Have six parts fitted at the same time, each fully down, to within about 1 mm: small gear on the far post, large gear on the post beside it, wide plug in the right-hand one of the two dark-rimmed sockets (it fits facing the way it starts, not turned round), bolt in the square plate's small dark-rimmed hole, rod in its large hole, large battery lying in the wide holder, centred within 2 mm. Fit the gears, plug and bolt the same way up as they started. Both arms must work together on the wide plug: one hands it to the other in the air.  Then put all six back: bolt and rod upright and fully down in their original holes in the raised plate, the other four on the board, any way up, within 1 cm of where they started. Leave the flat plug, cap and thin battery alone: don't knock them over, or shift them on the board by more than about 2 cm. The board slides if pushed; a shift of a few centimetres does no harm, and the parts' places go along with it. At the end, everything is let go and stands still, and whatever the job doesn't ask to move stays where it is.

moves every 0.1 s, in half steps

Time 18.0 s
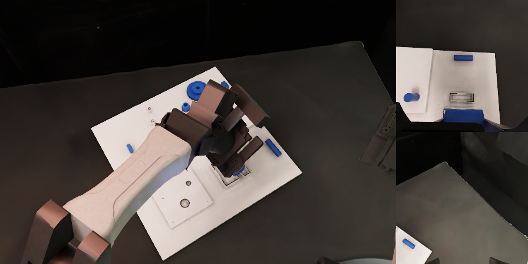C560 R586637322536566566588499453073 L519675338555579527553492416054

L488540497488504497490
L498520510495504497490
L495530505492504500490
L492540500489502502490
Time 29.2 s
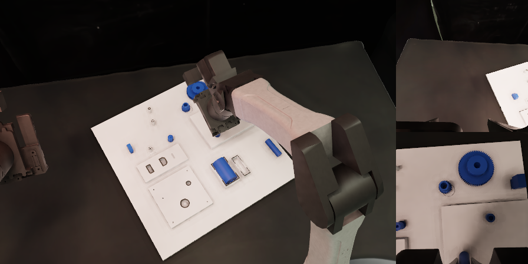C560 R513689364481592536588499547016 L419644326482566573597501523072

R500500500500500500481
R500498500500502500487
R500498500500502500487
R500498500500500500487
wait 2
R500480500504500501490
R500462498507500504490
R497430505515502508490
R492398515522500512490
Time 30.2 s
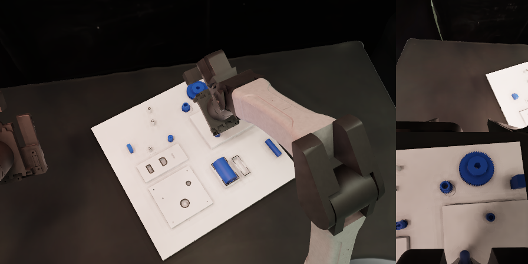C560 R512687364481591536588500548013 L419644326482566573597501523072

R480404470513490505490
R468422428504478499490
R448444394497466495490
R441460380496460493490
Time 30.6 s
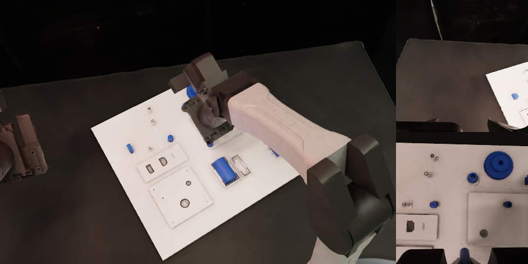C560 R506679351478592532581499559013 L419644326482566573597501523072

R445478371492460490490
R448490370490460489490
R453502379491462487490
R459514389489466487490
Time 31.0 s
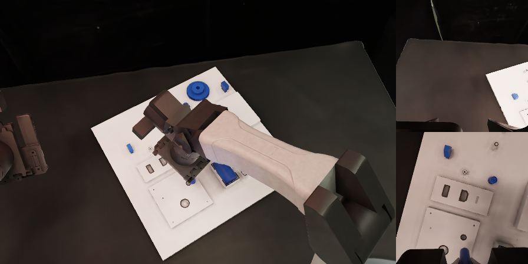C560 R495680328479596518563499577013 L419644326482566573597501523072

R472516423492476492490
R483522453495486495490
R497526481495496495490
R502528492495500495490
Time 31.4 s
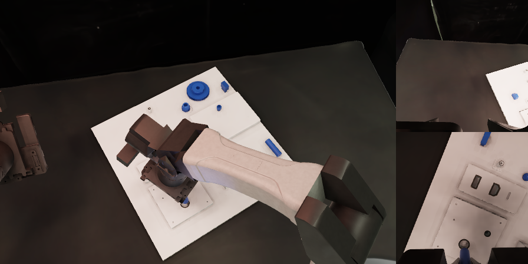C560 R492683320482597513556500583013 L419644326482566573597501523072

R502520499
R502514499499502498490
R502508500
R500506500
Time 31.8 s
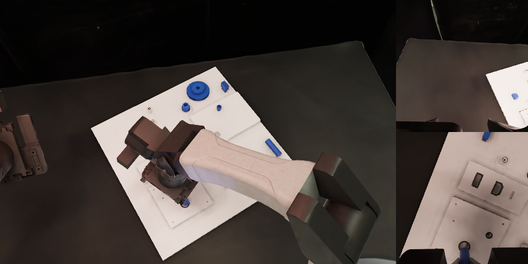C560 R492685320483598512556500583013 L419644326482566573597501523072

hold
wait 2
R500504500
R500506500
R500510498499500498490
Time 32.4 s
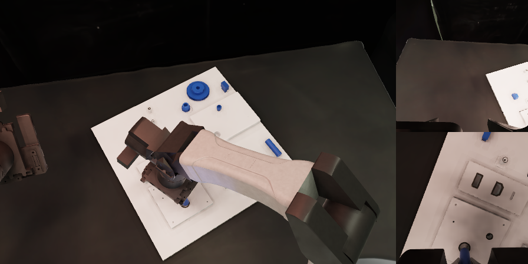C560 R492685320483598512556500583013 L419644326482566573597501523072

R500512498
R500510500
R500506500
hold
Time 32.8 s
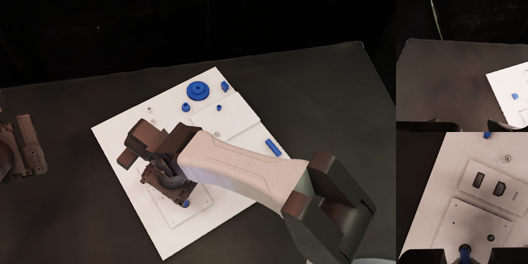C560 R492687320484598511556500583013 L419644326482566573597501523072

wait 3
R502506500499500498490
R502510500
R500508502
R497506503
R495504505
R492504506502500500490
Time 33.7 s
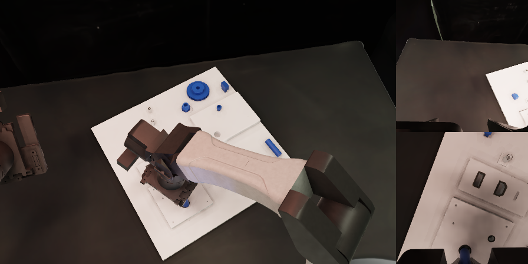C560 R492687320484598511556500583013 L419644326482566573597501523072

R498504501503500505490
R505504497506500510490
R510500494509500513490
R510496492510500517490
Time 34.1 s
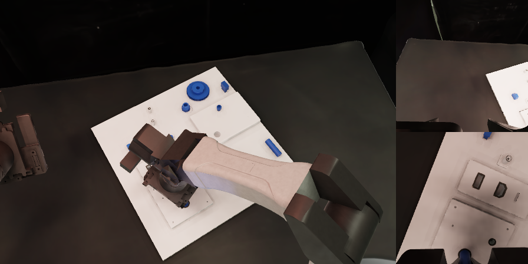C560 R492689320479597515556499583013 L419644326482566573597501523072

R510492492510500517490
R510494492510500517490
R510502492507500512490
R512510493502500507490
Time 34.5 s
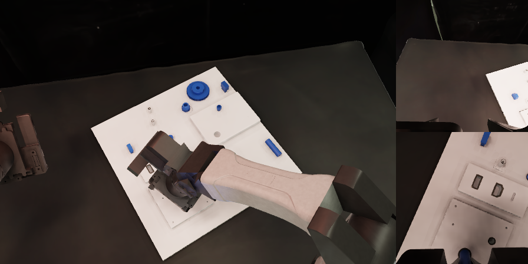C560 R493689320470593521556499583013 L419644326482566573597501523072

R512510493501500504490
R510512492
R510512492
R510514492
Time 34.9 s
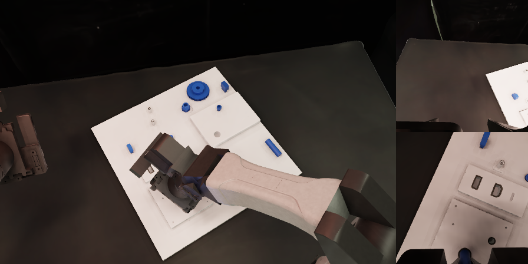C560 R493689320468592523556499583013 L419644326482566573597501523072

R510514492
R510514492
R510514492
R510514492
R510514492
R510514492
R510514492
R510514492
R495490503501500504518
R481466512508500510518
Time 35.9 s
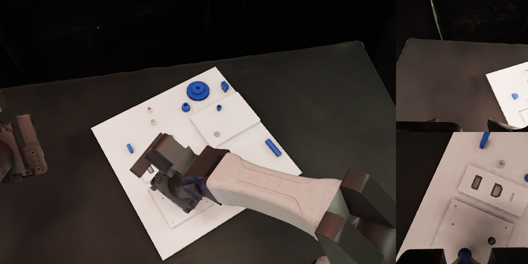C560 R493689320468592523556499583023 L419644326482566573597501523072

R483468510506500510516
R487470509504500507500
R487454509508500510500
R487440509509500515500
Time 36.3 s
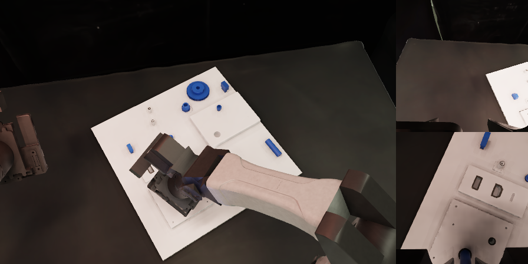C560 R493689320468592523556499583030 L419644326482566573597501523072

R490398508514500520500
R490360508517500525500
R486330517515502522500
R482318524514502520500
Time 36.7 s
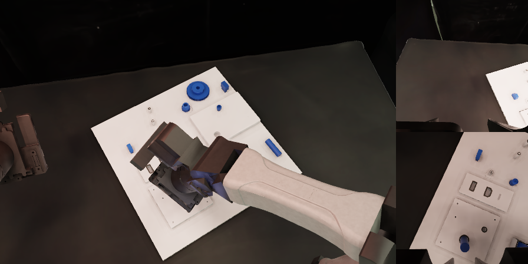C560 R494673319465590525556499583030 L419644326482566573597501523072

R498378576511514515500
R516442621507526512500
R542488648503534503500
R549508652500532498500
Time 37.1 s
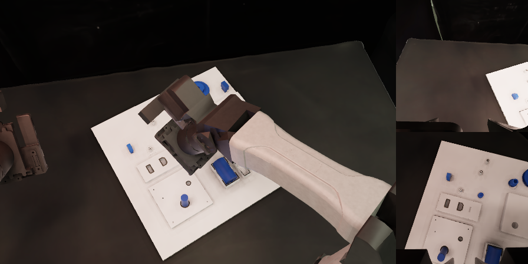C560 R498666336467589532569500573030 L419644326482566573597501523072

R543502651503530503500
R539492654507528506500
R540496654509530506500
R541504652507530506500
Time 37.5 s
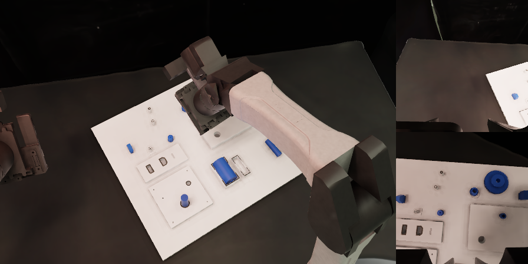C560 R506671360475590537581499558030 L419644326482566573597501523072

R542518646505530503500
R543528642505532503500
R534538613505528503500
R526542587506526501500
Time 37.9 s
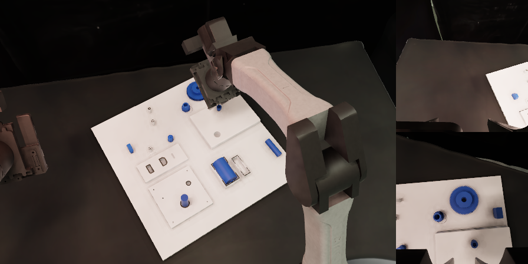C560 R512681379480590539589500545030 L419644326482566573597501523072

R518542544500518500500
R516540520497512497500
R513524514497508497500
R516518512499506498500
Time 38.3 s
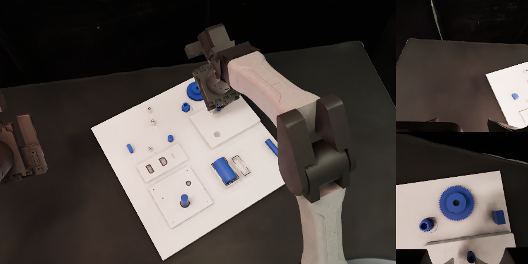C560 R512688381483591537591500541030 L419644326482566573597501523072

R514512512
R514514510
R515514508
R515514508
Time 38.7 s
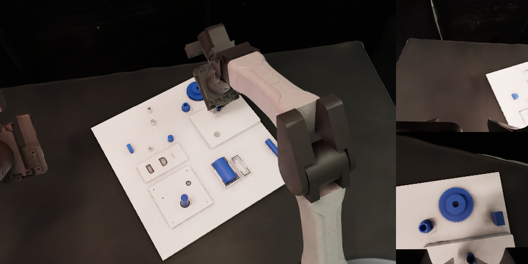C560 R512688382483591538591500541030 L419644326482566573597501523072

R515514508
R516512504
R513504505
R509498504
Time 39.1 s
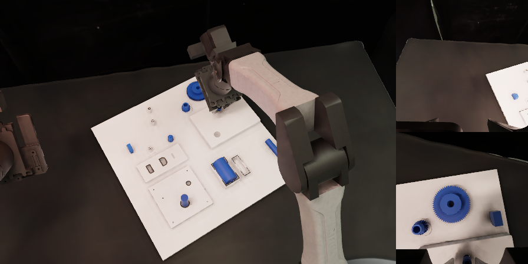C560 R514690382484591537592500540030 L419644326482566573597501523072

R503496503
hold
hold
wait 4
R500498502500500500469
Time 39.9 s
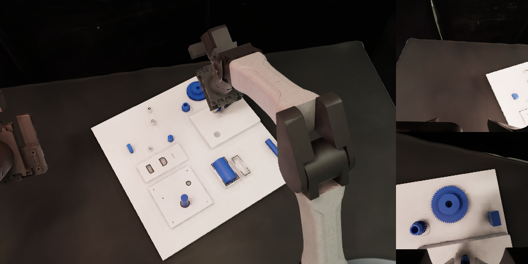C560 R514690382484591537592500539022 L419644326482566573597501523072

R500498502500500500469
R500498502500500500485
R500498502500500500490
R500498502500500500490
R500498502500500500490
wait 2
R500480500502500500490
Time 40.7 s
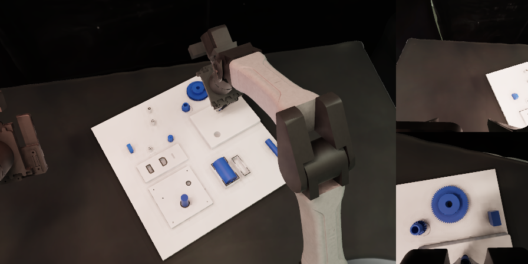C560 R514690382484591537592500539010 L419644326482566573597501523072

R500462500506500501490
R496442507511500505490
R494424515517500506490
R489402502517496506490
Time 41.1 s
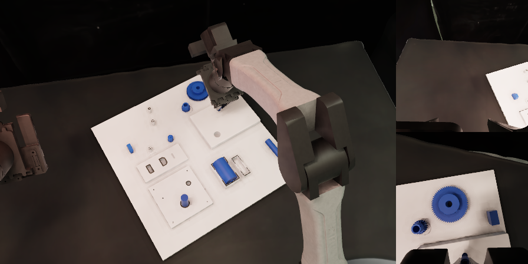C560 R514688382485592537592500539010 L419644326482566573597501523072

R486384490519494507490
R470404437510482502490
R454438392499472498491
R437470355490462491491
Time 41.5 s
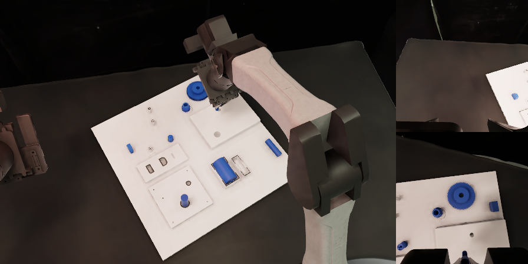C560 R511677373483591537589499545010 L419644326482566573597501523072

R434494340484458488491
R441504346484460488491
R448500351486462490491
R453498363489464493491
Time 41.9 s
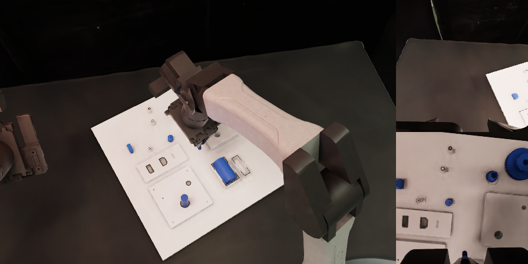C560 R500679348484596522577499564009 L419644326482566573597501523072

R455502372489468493491
R468518404489476493491
R479532433491484494491
R495532462493492496491
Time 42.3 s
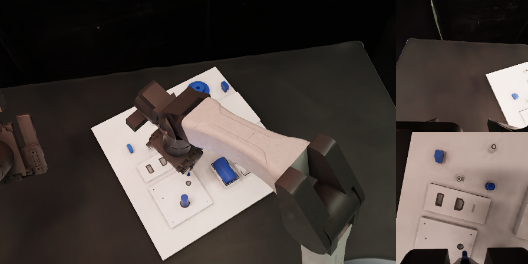C560 R494682335486598515568499574009 L419644326482566573597501523072

R501532478493496496491
R500528484495498497491
R500524484495498497491
R500518484
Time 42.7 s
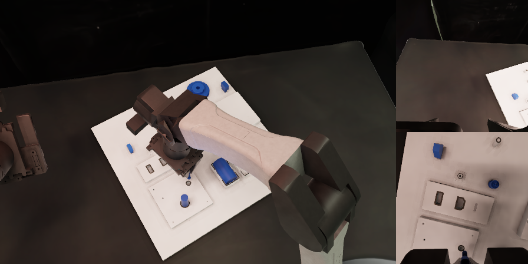C560 R494684334487598513568499574009 L419644326482566573597501523072

R500514484
R500514484
R500514484
R500514484
R499510485
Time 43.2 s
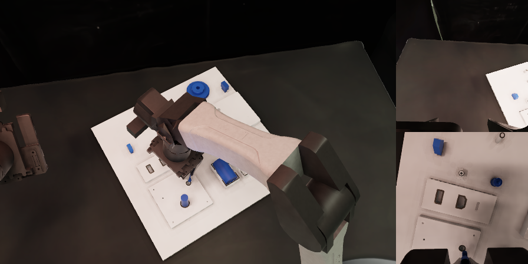C560 R495686333488599512567499574009 L419644326482566573597501523072

R498504491
R499500496
hold
hold
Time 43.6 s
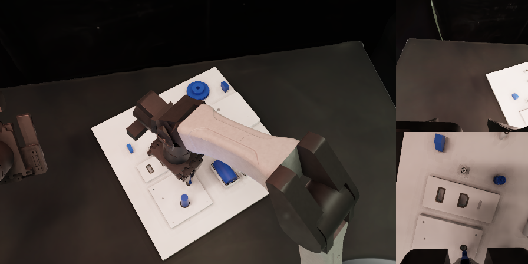C560 R495687332488599512567499574009 L419644326482566573597501523072

hold
R498496500
R496502499
R496508501498498500491
R498508500
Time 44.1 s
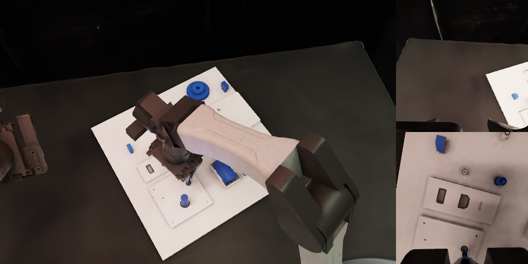C560 R494687332488599512567499574009 L419644326482566573597501523072

R498508500
R498510500
R498510500
R498508500
R498508500
R498508500
R498506500
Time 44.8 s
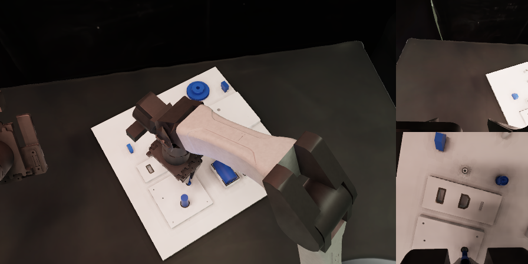C560 R494688332489599511567499574009 L419644326482566573597501523072

hold
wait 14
R500502502
R500506502500500500491
R500506502
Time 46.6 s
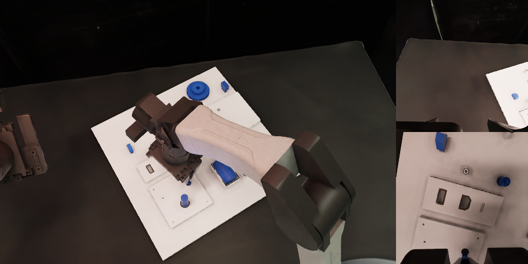C560 R494688332488599511567500575009 L419644326482566573597501523072

R500506502
R497506503500502500491
R495504505
R500504500505502505491
R505502495506502508491
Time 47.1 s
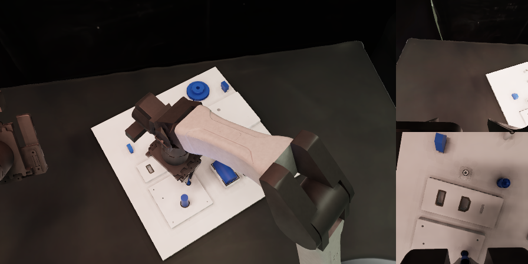C560 R494689333488599512566499575010 L419644326482566573597501523072

R508500492511502513491
R511498490513502515491
R511500490513502515491
R511500490511502513491
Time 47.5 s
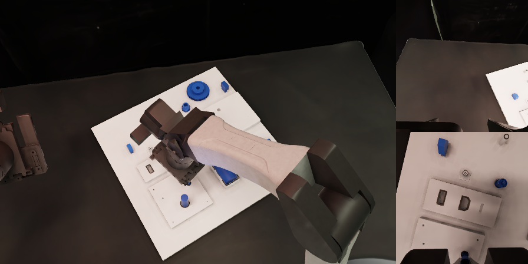C560 R494689332480596519567499575010 L419644326482566573597501523072

R511500490509502513490
R511500490509502513491
R511508490506502508491
R511514488503502505491
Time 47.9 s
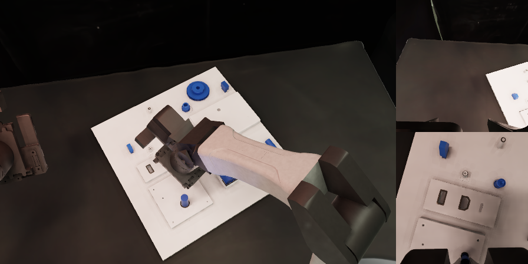C560 R495690332475594524567499575009 L419644326482566573597501523072

R511512488
R511512490501502504491
R511514490
R511516488
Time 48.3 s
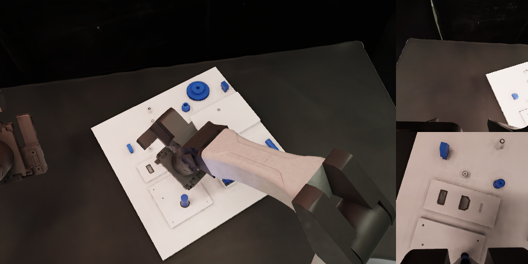C560 R495691332473593525567499575009 L419644326482566573597501523072

R511514488
R511514490
R511514490
R511514490
R511514490
R511514490
R511514490
R511514490
R500500500500500502517
R489484510503500503517
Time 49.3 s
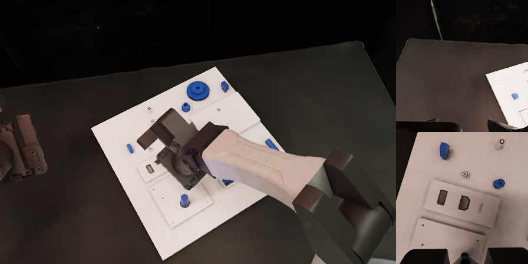C560 R494691332473593526567499575019 L419644326482566573597501523072

R489482510503500505516
R490482508
R495464505506500508500
R497442505510500511500
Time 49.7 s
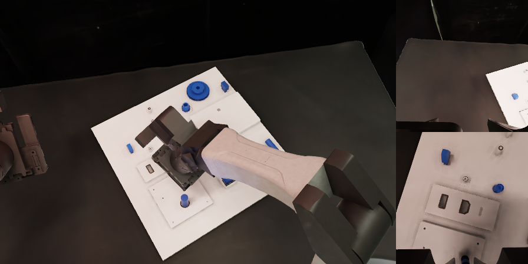C560 R493689333471592527566499575027 L419644326482566573597501523072

R497396503513500515500
R497354503516500518500
R495360538516506518500
R500388568515510514500
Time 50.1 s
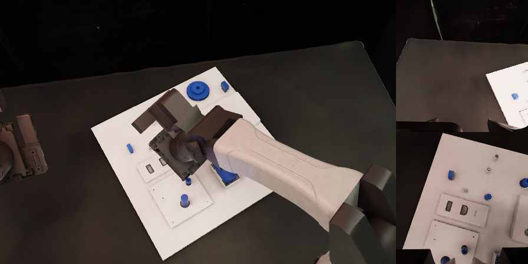C560 R492672335465588532567499575027 L419644326482566573597501523072

R512442610512518509500
R524484644511524507500
R527514659509528504500
R527518657509526506500
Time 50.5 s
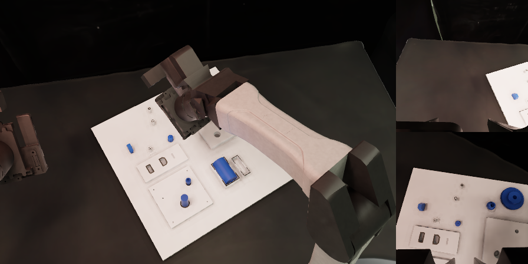C560 R494669358467585542576498565027 L419644326482566573597501523072

R523512656510526509500
R523510656512526509500
R523518656512526509500
R527528651510526509500
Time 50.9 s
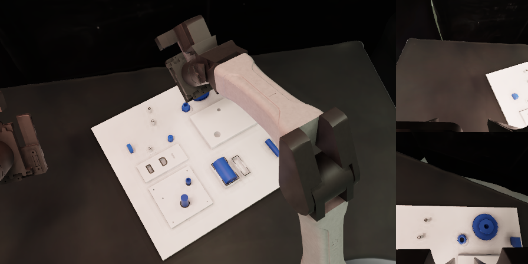C560 R496673384469580551584498554027 L419644326482566573597501523072

R524540627508526508500
R523548607506524508500
R521552557499518504500
R522556520494514499500
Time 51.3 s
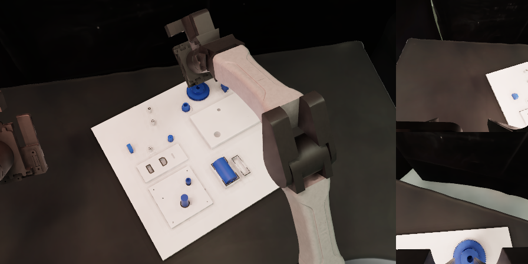C560 R498683399471578556588499547027 L419644326482566573597501523072

R519534505494510499500
R520520503496510499500
R521518499494508499500
R521518499495508497500
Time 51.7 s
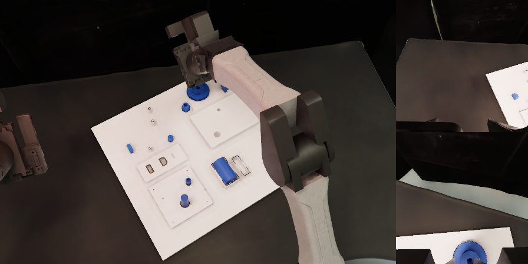C560 R498684399471578556589500546027 L419644326482566573597501523072

R521518499495508497500
R521516499497508497500
R518514500497508497500
R517514498497506497500
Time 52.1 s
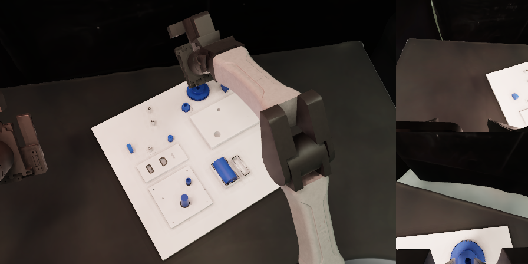C560 R499685400473578556590499544027 L419644326482566573597501523072

R513512497
R507512496
R501506496
hold
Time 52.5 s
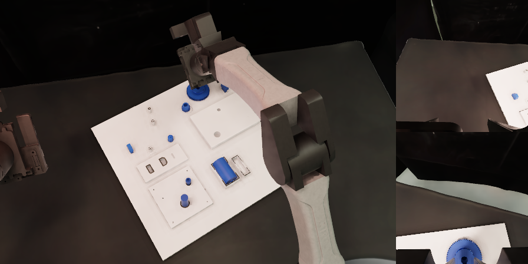C560 R500686400474579556590499543027 L419644326482566573597501523072

hold
hold
R500512498498500500523
R501524496496500499523
R500530498494500499511
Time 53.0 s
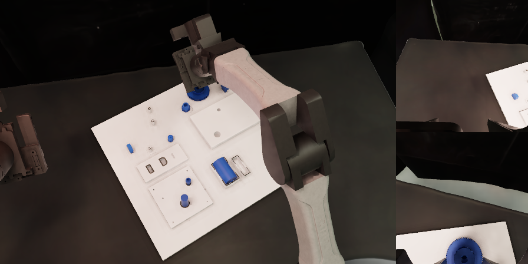C560 R501688399475580554590499543051 L419644326482566573597501523072

R500528500
R499518504
R497508503
R496500507
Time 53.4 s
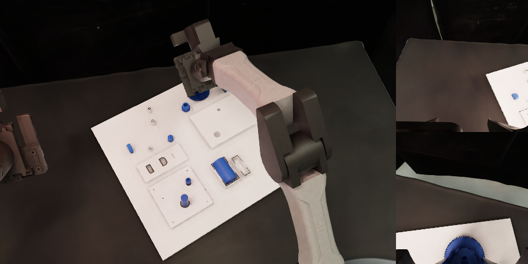C560 R501692399476582552590499543050 L419644326482566573597501523072

R497498505
R497496505
R497496505
R497496505
R497496505
R497498503
hold
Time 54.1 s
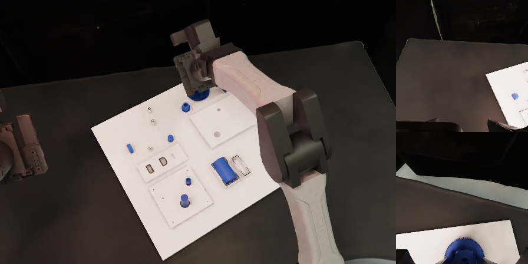C560 R501692399475581553590499543050 L419644326482566573597501523072

hold
hold
R500498500498500500460
R500498500498500500460
